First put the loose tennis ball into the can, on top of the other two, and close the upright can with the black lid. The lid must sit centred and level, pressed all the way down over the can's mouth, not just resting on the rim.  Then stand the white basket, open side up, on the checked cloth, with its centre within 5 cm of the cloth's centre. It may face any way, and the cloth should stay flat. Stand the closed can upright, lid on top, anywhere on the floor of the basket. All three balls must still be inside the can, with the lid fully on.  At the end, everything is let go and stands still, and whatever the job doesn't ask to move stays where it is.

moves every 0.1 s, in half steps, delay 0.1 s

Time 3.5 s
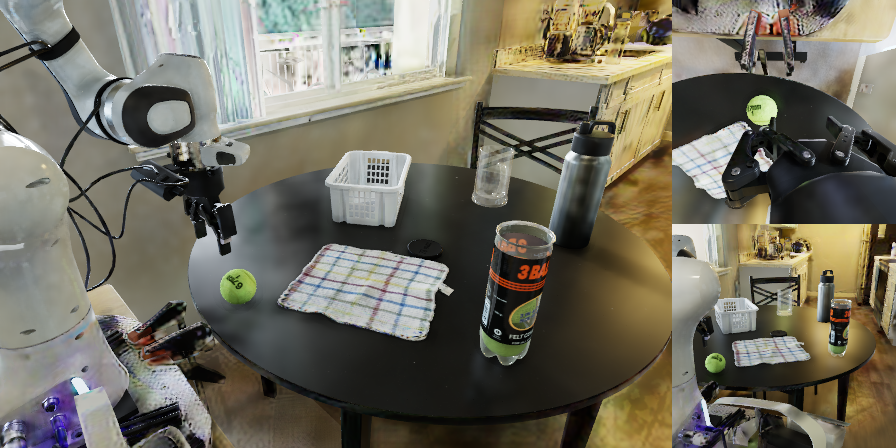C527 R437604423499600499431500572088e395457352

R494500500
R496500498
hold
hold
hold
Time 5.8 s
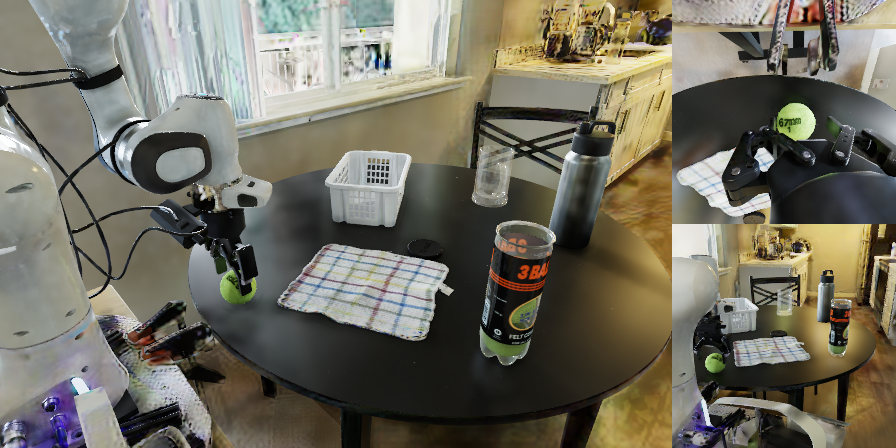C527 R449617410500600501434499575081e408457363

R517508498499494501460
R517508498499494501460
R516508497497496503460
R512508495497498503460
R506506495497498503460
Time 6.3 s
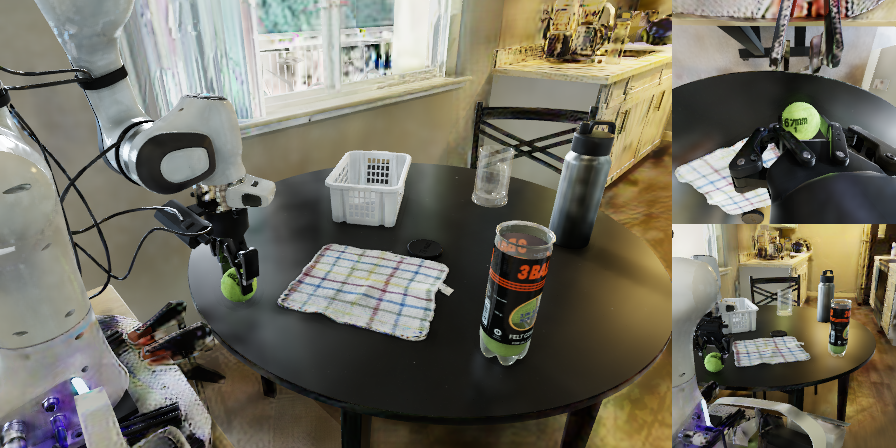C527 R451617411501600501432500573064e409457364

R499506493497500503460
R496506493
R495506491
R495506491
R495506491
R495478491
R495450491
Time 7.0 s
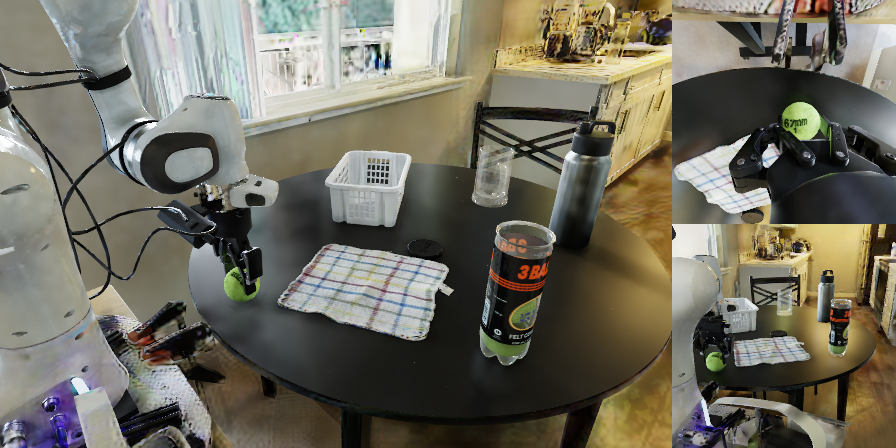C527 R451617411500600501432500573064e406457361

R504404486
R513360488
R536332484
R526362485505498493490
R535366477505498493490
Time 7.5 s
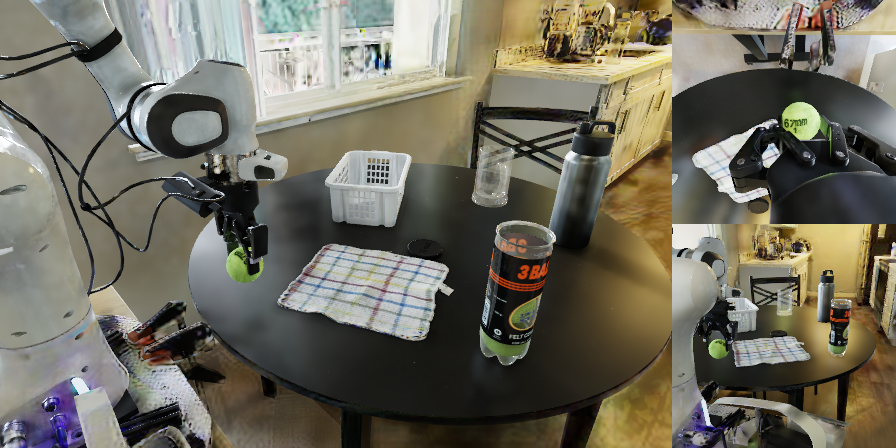C527 R457600409498600499432499574064e396457351

R551380468
R577380463
R586396464
R582416469
R574436474
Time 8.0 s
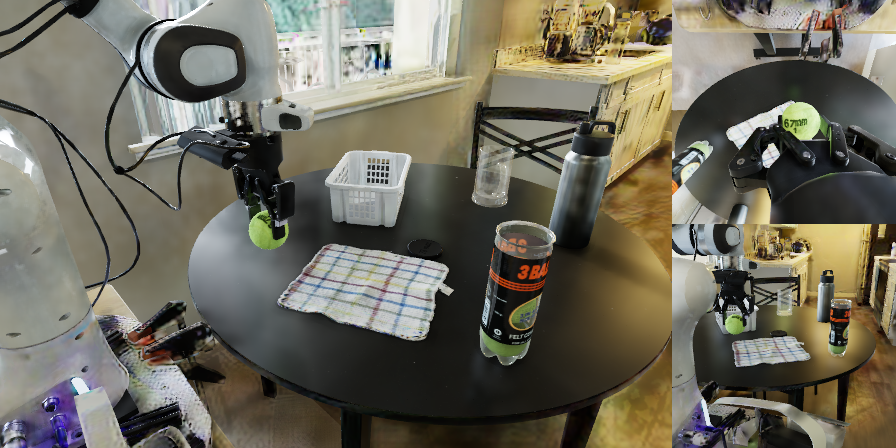C527 R472582402501600500432500574064e386459342

R550454484
R552460489
R557460489
R567456485
R554462492
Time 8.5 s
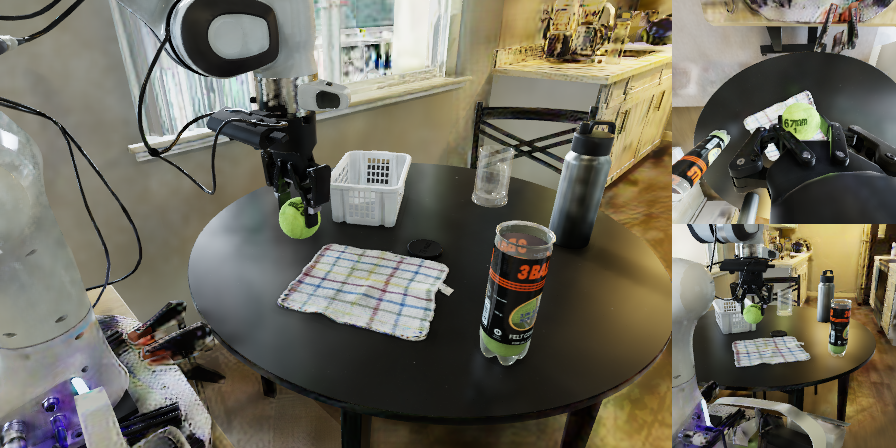C527 R486575397501600501432500574064e390458344

R557462492
R560460492
R569456490
R554460495
R557460495
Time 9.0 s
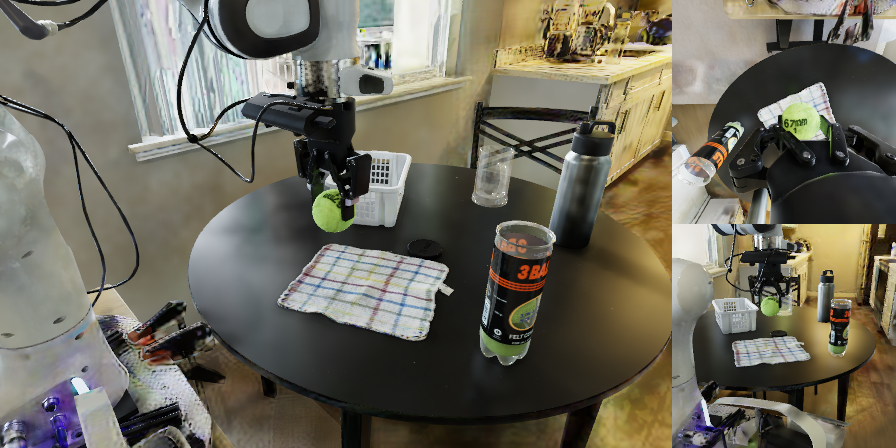C527 R501569391501600500433501574064e398457347

R560458495
R568454495
R555458499
R557458500
R559456501
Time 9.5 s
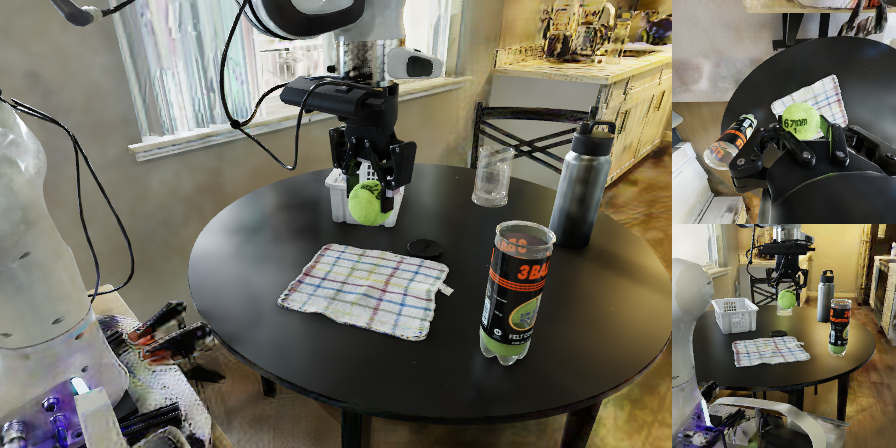C527 R514564386501600500433501574064e406457350

R569452500
R555458505
R558458508
R562458509
R569452508
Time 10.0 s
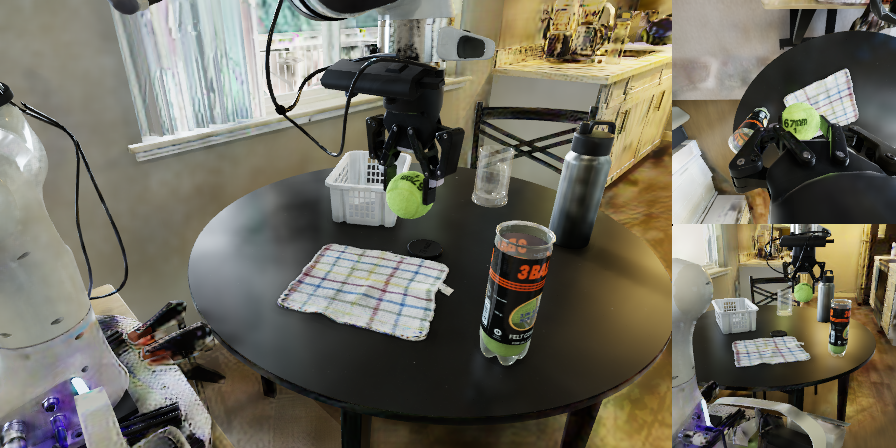C527 R527559380502600498432503574064e415457354

R556458515504498504490
R558458517505498506490
R561456520507498505490
R570452518507498505490
R558456523508498503490
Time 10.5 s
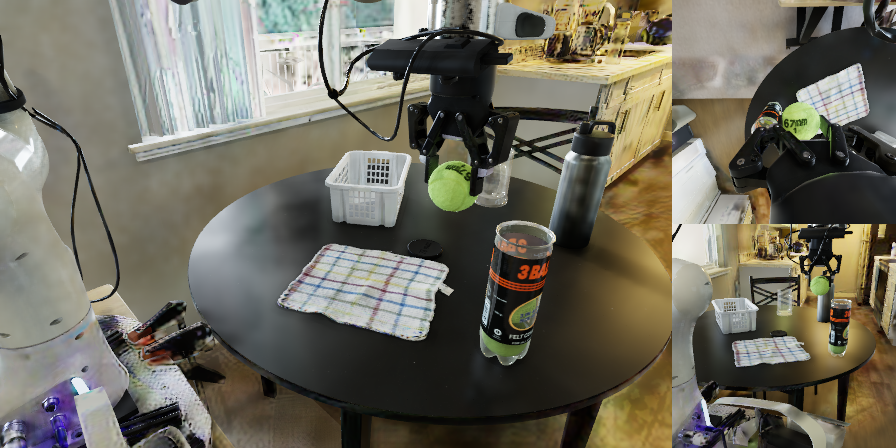C527 R541553374501600497433503574064e424459357

R561460523508498503490
R567462524508498503490
R575460521507498505490
R561464526507498505490
R555490531508498503490
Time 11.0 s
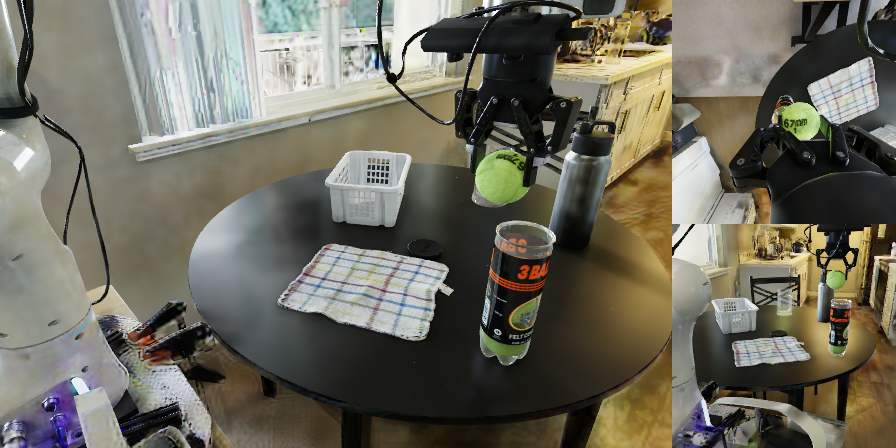C527 R554550369501600496433504574064e434463360

R546510537508498503490
R539520538508496503490
R535520539508496503490
R529512541510498502490
R519506545510498499490
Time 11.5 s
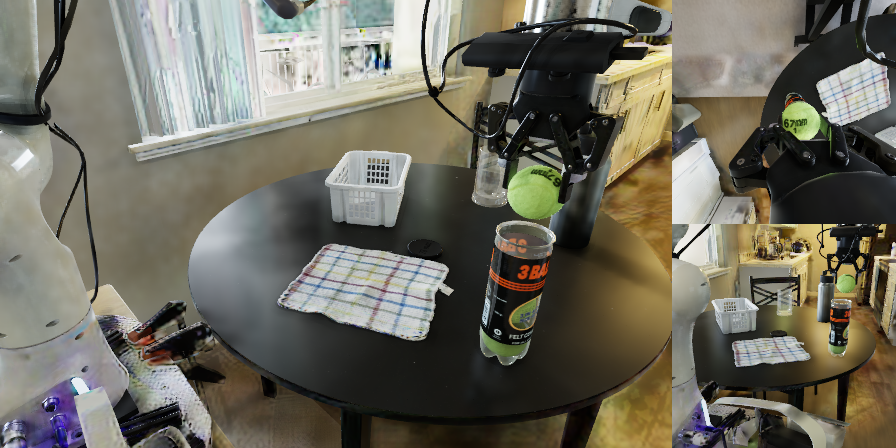C527 R561556367499600496433503574064e442467362

R511502549510498499490
R504500553510498496490
R503498554510498496490
R501500552510498496490
R501502552510498496490
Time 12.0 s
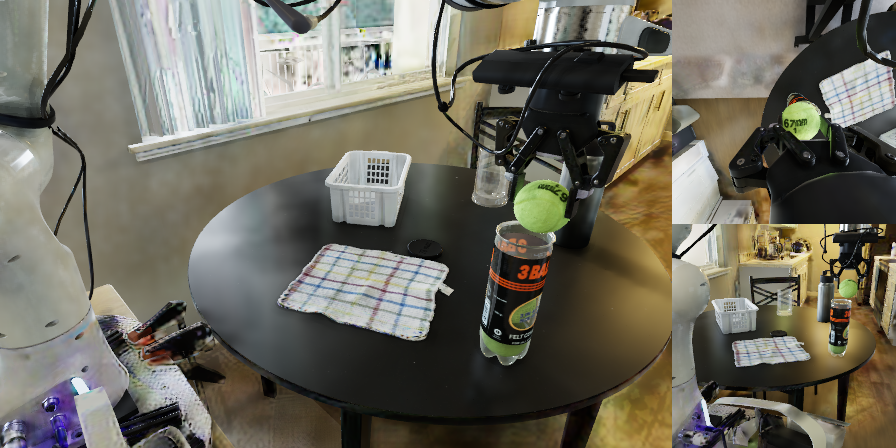C527 R562560367498600495433502574064e446469363

R501502552510498496490
R500496551512498495490
R498492552512498495490
R498486552512498495490
R496486552512498495490
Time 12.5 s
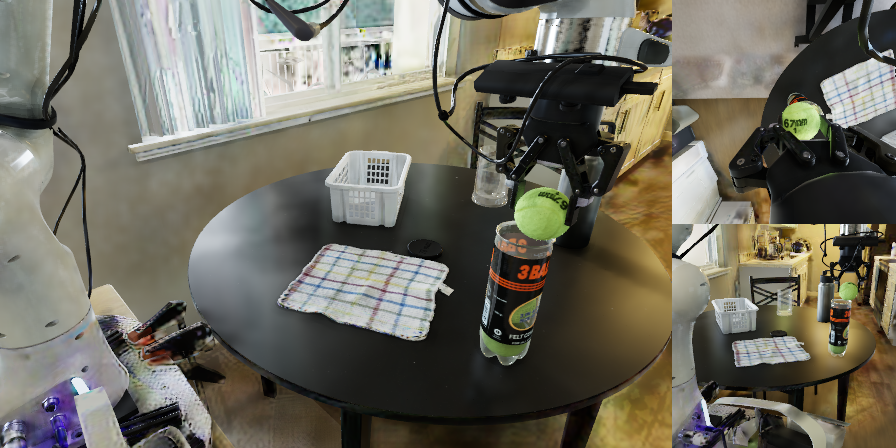C527 R563561367498600495433502574064e446470363

R496486552512498495490
R496486552512498495490
R493486546509498498490
R490486533506498497490
R490488519
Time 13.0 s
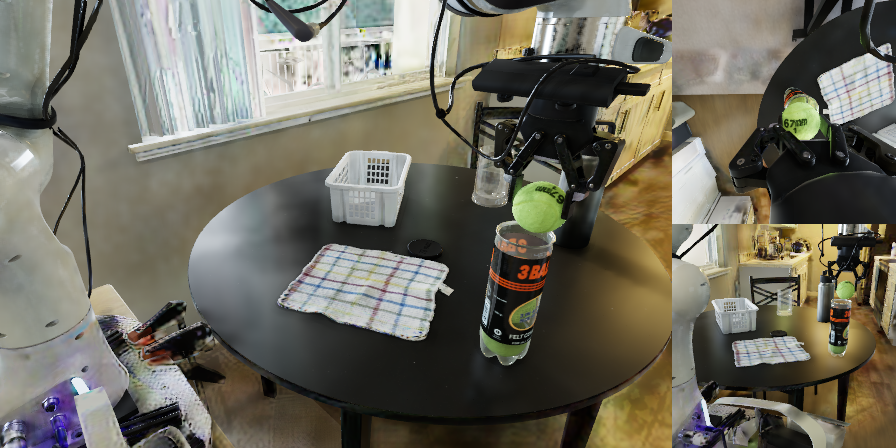C527 R563560372499600500432500573064e446469364

R490494506
R493498498
R496502498
hold
hold
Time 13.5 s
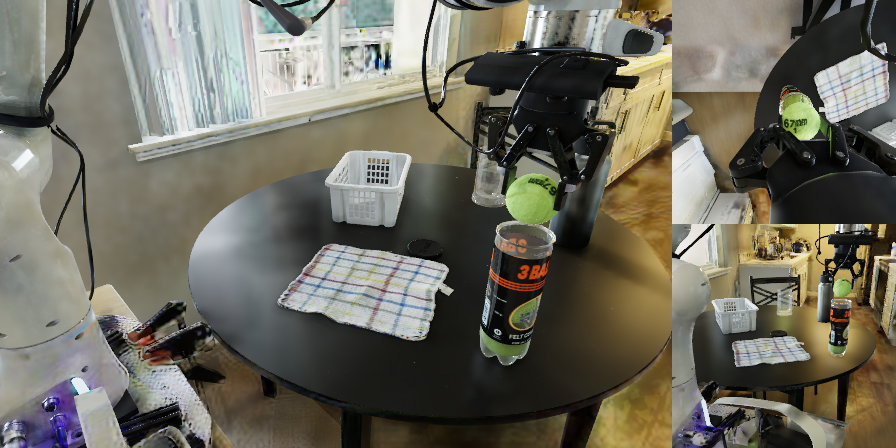C527 R562559373500600501432500573064e444468363

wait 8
R503514497
R503530497
R503542497
R502546496
R501544499
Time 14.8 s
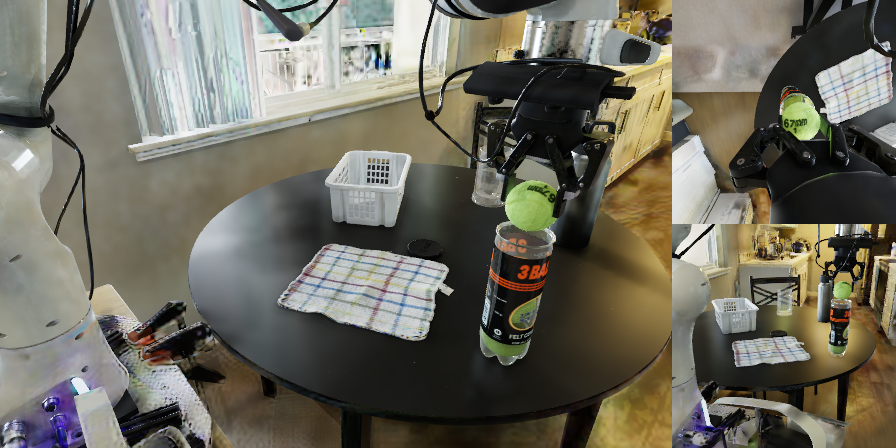C527 R562564373500600500432500573064e445469364

R501530499
R500524500
R500520500
R497518500
R497522500
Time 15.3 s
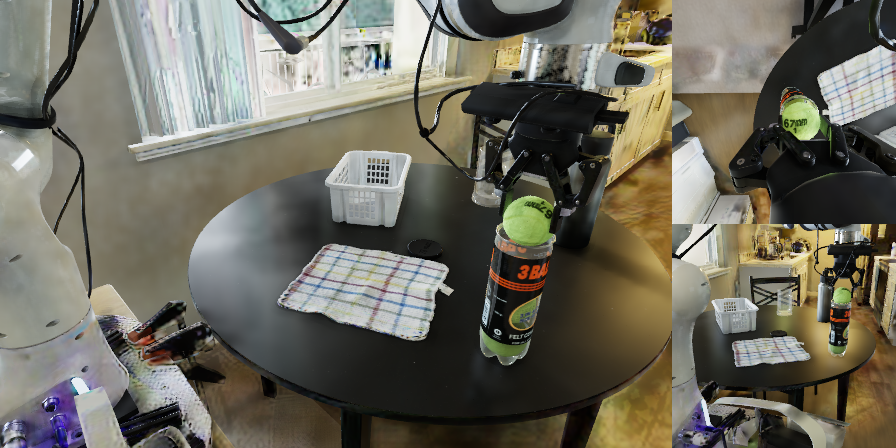C527 R562567373500600500432500573064e446469364

R497524500
R499524499
R500518500
R500512500
R501508501500498500524
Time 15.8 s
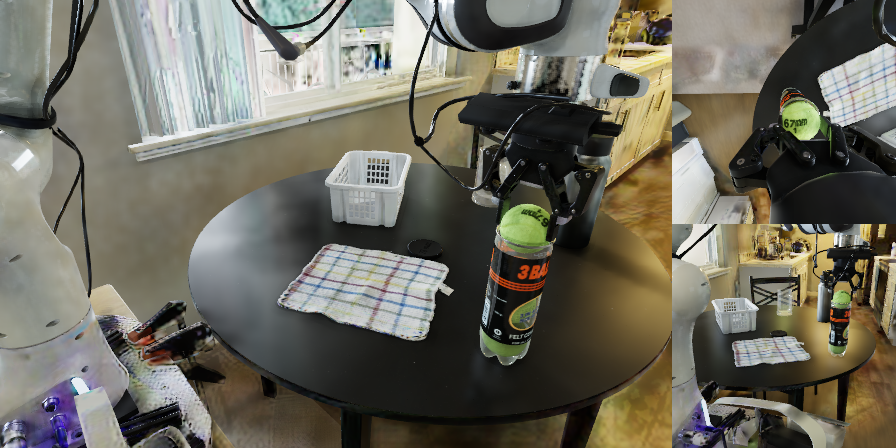C527 R562570373500600500432500574064e446470364

R500506500500498500524
R500506500500498500524
R501506499501500501518
R500506497501500501509
R501504499
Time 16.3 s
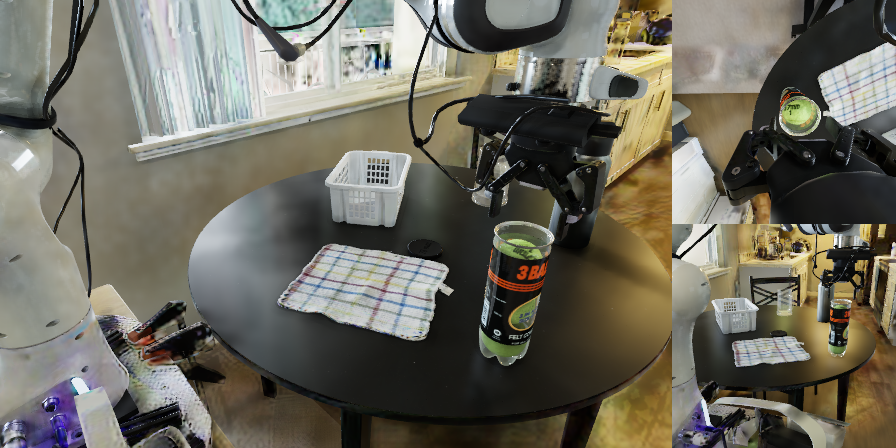C527 R562570373500600500432500574088e446470364

hold
hold
hold
hold
hold
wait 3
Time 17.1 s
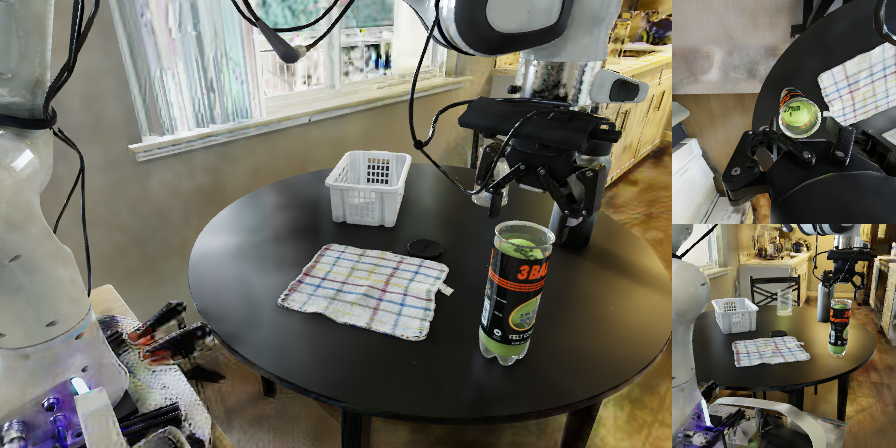C527 R562571373500600501432499574088e447470364

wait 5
R497474500
R499444501
R493404517
R484372530
R474390555
